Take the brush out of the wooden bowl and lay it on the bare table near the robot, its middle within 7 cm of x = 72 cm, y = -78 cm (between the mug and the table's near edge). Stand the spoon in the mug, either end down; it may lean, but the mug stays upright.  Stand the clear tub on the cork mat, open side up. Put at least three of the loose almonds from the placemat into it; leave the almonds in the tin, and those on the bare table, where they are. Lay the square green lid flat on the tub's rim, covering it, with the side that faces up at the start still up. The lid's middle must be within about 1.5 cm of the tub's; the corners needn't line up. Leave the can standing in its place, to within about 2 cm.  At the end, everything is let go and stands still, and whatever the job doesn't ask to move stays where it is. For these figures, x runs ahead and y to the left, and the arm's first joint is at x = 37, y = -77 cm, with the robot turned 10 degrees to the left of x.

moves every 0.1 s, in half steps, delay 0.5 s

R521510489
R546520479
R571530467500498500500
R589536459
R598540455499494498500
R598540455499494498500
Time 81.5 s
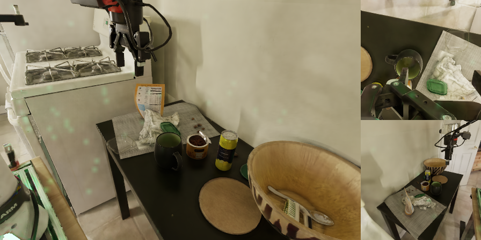C532 R469544373495600497432499573088e388459291

R599538457498494496500
R599536457498494496500
R579522470498494496500
R580520469497494497500
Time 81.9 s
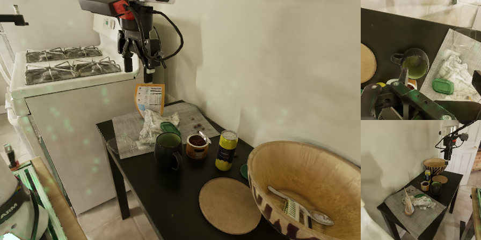C532 R478548368495600498432498573088e391458294

R586522467497494497500
R597526463498494496500
R580522469499494498500
R583524466497494499500
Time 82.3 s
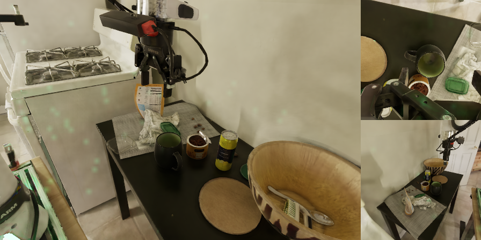C532 R489554362495600498431498572088e396457297

R587524464497492497500
R596526461497492497500
R580520467497494497500
R583522466497494497491
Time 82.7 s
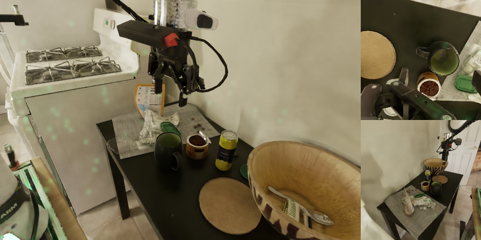C532 R499558358495600499430498571088e402456301

R589524464498492496491
R598526460498492496492
R580522467499494498500
R582524469499494498492
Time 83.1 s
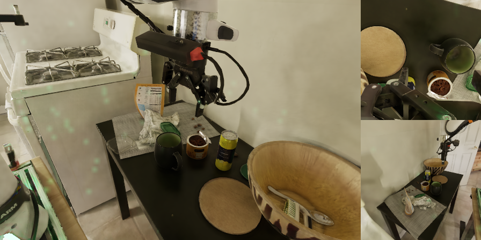C532 R508562353495600499429498570088e409455305

R587524471499492498492
R597526467501492497493
R578520475502494499500
R582524473504494498492
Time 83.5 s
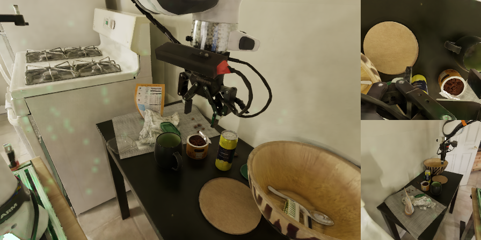C532 R518565348497600498427499568079e416456309

R586524473504492498492
R597526469504492498492
R580522474504494498500
R584524474502494499492
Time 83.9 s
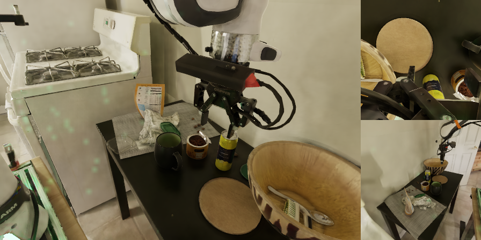C532 R528569343497600497425500566072e423457313

R588526473504492498492
R599528468503492497494
R582522473503494497500
R584528472501494497500
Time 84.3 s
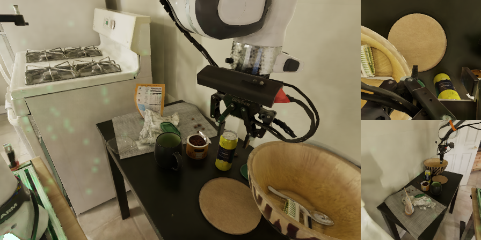C532 R538572338498600498423500564063e431459316

R586532473504492498500
R596538470503492497500
R580530474503494497500
R580540474503494497500
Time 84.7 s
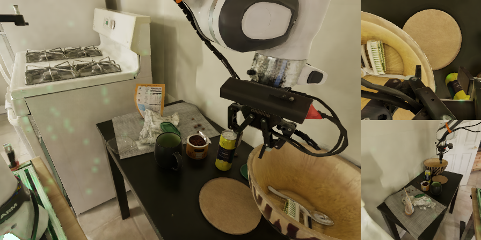C532 R548576334498600498422500562055e439463320

R581546476503494497500
R587554475503492497500
R572542481504494498500
R567552485504494498488
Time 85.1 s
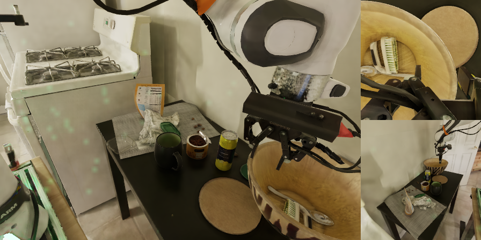C532 R555580330498600498420500560055e447466322

R561554490504496498488
R557556492503496497490
R553552491505496496500
R547540494505496496500
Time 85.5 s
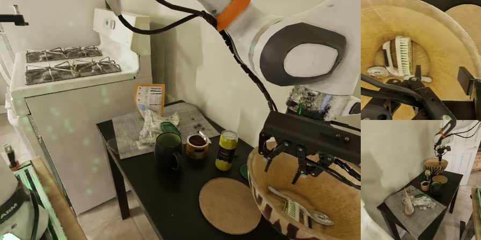C532 R565588325499600498419500558055e456473324

R542532496505496496500
R538524497505496496500
R535520501505498496500
R532518500505498496500
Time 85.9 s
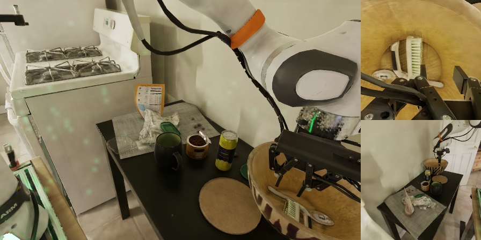C532 R570596323498600498418500557043e462479324

R530516501
R530516501505498496500
R529516501506498498500
R527514502506498498500
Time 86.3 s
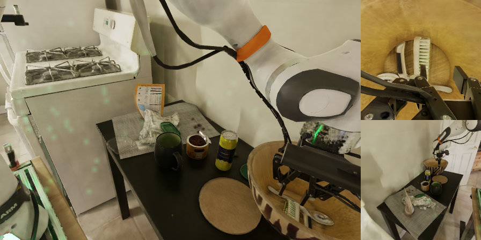C532 R573600322498600498417500556043e466482324

R524508501
R520504502
R519500503
R517498506
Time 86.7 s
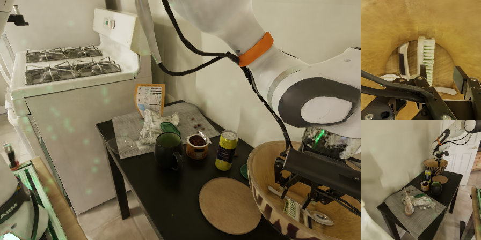C532 R575603321499600498417500556043e468484324

R514498503
R509500501
R504502500
hold
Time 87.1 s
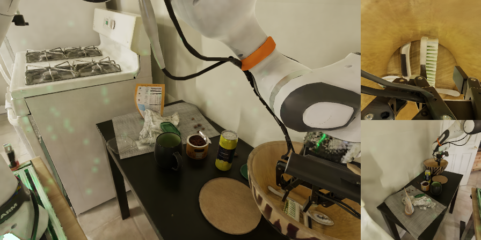C532 R576604321499600498417500556043e469486324

hold
hold
hold
hold
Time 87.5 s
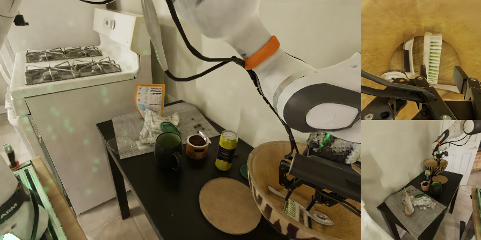C532 R578604321500600500417500556043e470486324

hold
R504518498
R506536498499498498500
R507552497
R507558497
R507556495
R507544497
R508528499
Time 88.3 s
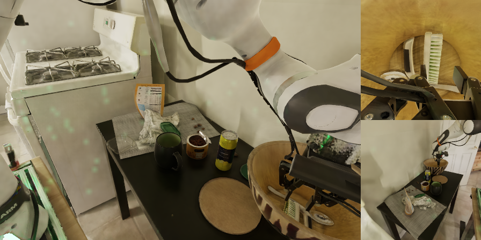C532 R578605321500600500417500555043e470488324

R508520499
R506516500
R504516500
R504518500
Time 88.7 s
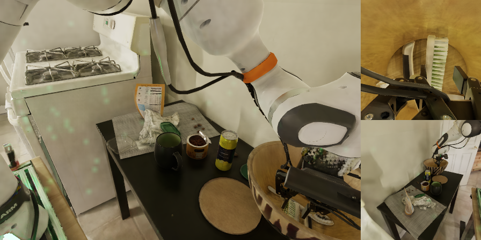C532 R578614321500600500416500555043e473491324

R504520500
R504520500
R504514500
R504510500
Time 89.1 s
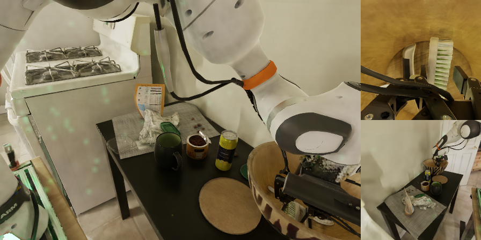C532 R578617321500600500416500555043e474493324

R504504500
R504502500
hold
hold
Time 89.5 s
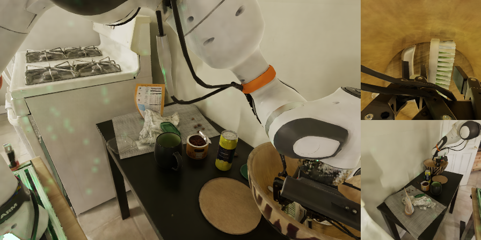C532 R578619321500600500416500555043e475494324

hold
hold
hold
hold
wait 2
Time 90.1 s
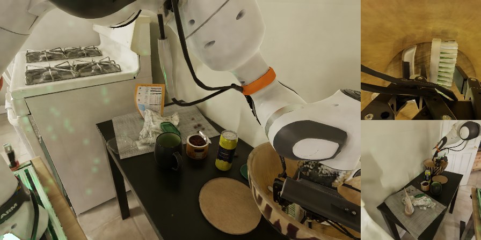C532 R579620321500600500416500555043e475495324

R500498500500500500460
R500498500500500500460
R500500500498500501460
R497500499499500503470
R497500499499500503472
R497500499499500503472
R497500499499500503472
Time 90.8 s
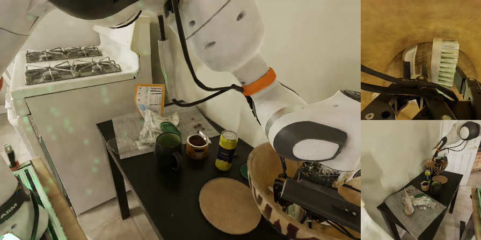C532 R579620321500600500416500555030e475495324

hold
hold
hold
hold
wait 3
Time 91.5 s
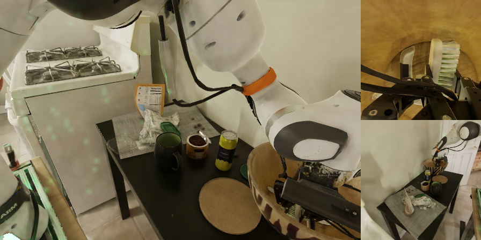C532 R579620321500600500416500555029e475495324

hold
R499474498
R497448499
R487404501499494498490
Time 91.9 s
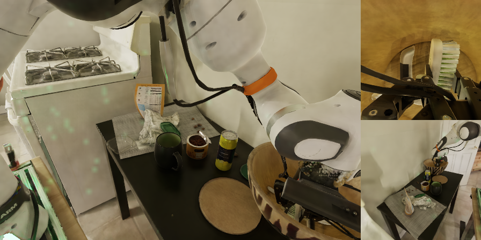C532 R579620321499600500416499555029e475495324

R474364504499490498490
R448338510499480498490
R423330517500474500490
R424376514500478500490
R407386514500474500490
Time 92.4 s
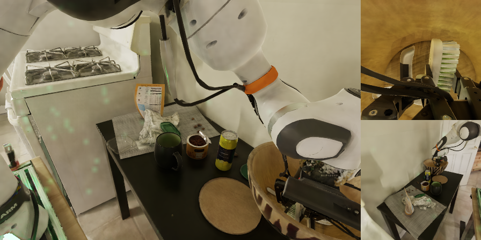C532 R579617321499600500416499554029e474493324

R398392514498470501490
R387408514498468501490
R382418518500468500490
R378432518499468498490
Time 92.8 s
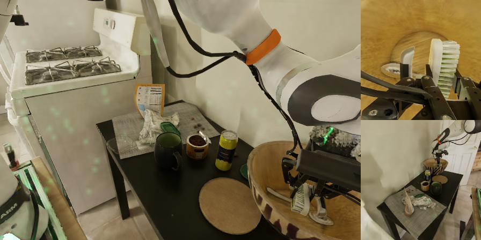C532 R576595323500600501412500547029e466483322

R397454512499474498490
R395474513501474497490
R391490514501472497490
R385500515501470497490
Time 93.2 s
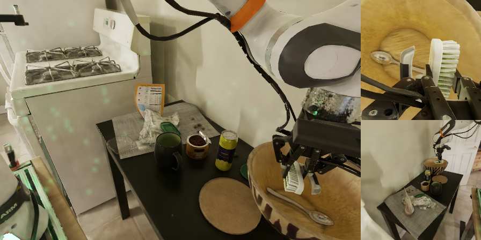C532 R566582326499600500406499535029e455472321

R405502515502474495490
R405508517501476493490
R405516515501474493490
R397524516501472493490
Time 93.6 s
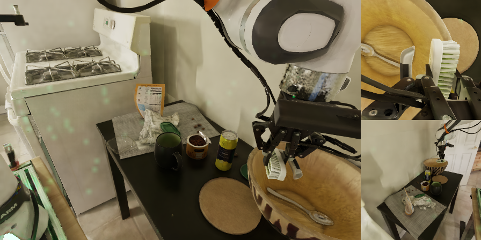C532 R553577328498600499403498523029e445465318

R413520514501478493490
R411522515503478492490
R407522514503476492490
R398526516503472492490
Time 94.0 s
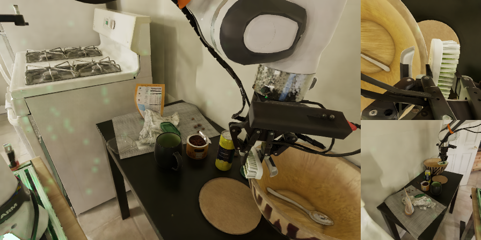C532 R542579329497600499401497512029e437461316

R413520514501478493490
R411520515503476490490
R409522516503476490490
R401526517503474492490
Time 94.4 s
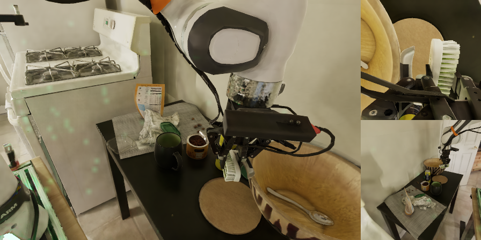C532 R530584331496600499400496503029e430459314

R415520515503478492490
R414520516503476492490
R409522516503476492490
R401526517503472492490
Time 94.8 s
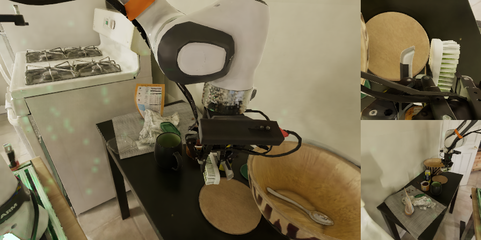C532 R519588332497600499400497493029e425457312

R415520515503478492490
R414522518503476492490
R412524518503476492490
R404530520503474492490
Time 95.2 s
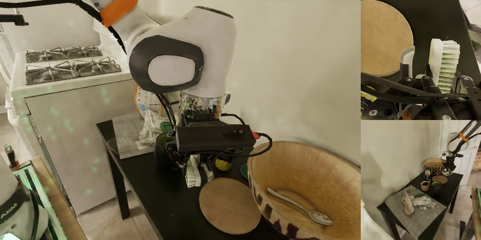C532 R508593334496600499402496483029e419456310

R418524516505478491490
R418526523505478491490
R418530527505476491490
R414536533503474492490
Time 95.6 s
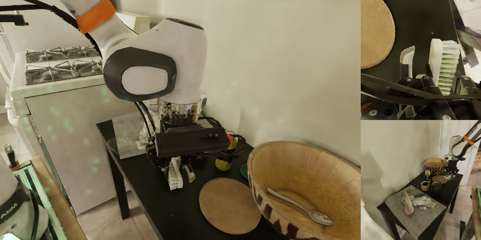C532 R497597336496600498404496473029e414455309

R423538540503478492490
R438538543503482492490
R461538546503490492490
R479542550504496494490
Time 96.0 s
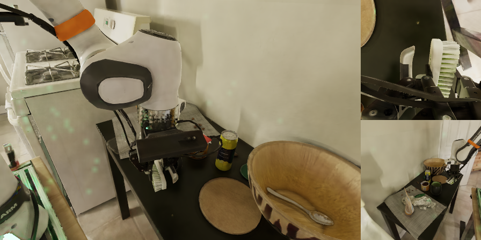C532 R486602338497600499407496465029e411455308

R488554544
R492562538
R495562530
R497556525
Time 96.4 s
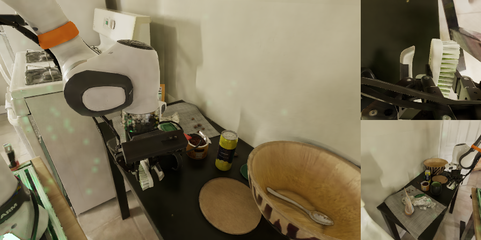C532 R478607344498600499411498455029e412455309

R498548520
R498538516
R498532512
R497526510
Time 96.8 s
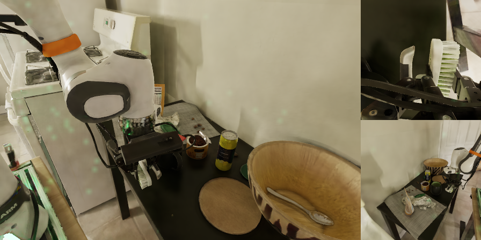C532 R476614348499600499411499454029e419456315

R497524508
R497522508
R498520505
R497514503
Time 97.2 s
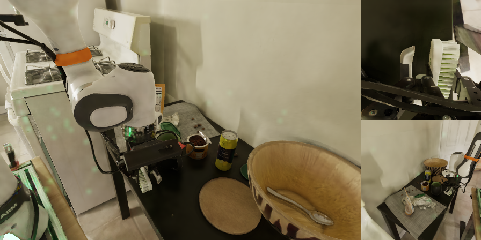C532 R476620350498600499411498455029e427458321

R499508503
hold
hold
hold
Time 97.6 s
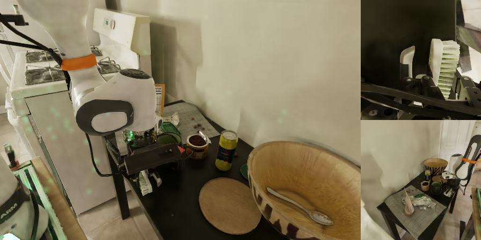C532 R476624350498600499410498456029e431460324

hold
hold
R494500496
R493500494
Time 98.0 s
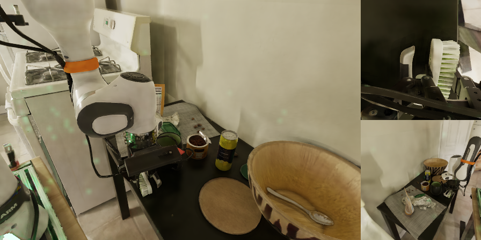C532 R476625351498600499410498456029e432461326

R496498495
R498498496
hold
R502496499
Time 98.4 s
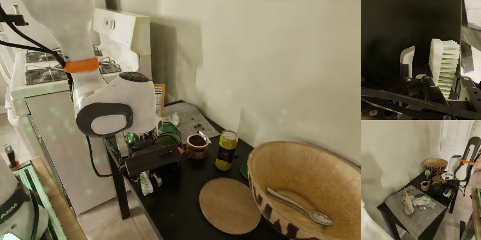C532 R477625351500600500411500455029e432461326

R501496502
R501496502500500500514
R501496502500500500514
R501496502500500500514
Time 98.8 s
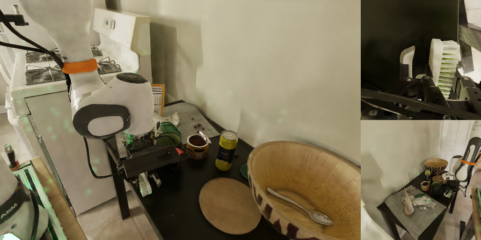C532 R476625351500600500411500455029e432461326

R501496502500500500507
hold
hold
R496500500
